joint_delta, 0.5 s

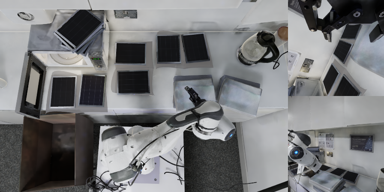R joints -73 -30 2 -143 55 94 -36, 309 -251 273, 71 41 -57, -39 -44 -81, 88. Camera -14 3 1410, 25 -1 -97, 3 -100 2

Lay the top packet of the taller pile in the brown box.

R420535339412557548512499
